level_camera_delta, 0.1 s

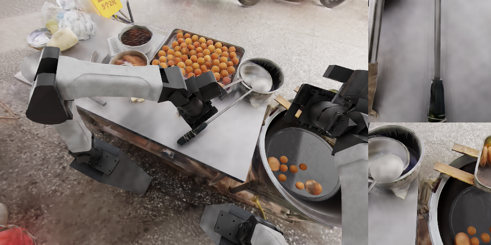R 337 434 228, 30 69 66, 91 1 -42, 73. L 31 548 280, 35 90 24, 56 0 -83, 51. Camera 946, 0 89 45, 100 0 0

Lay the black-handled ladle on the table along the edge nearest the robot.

L503506499500500500501
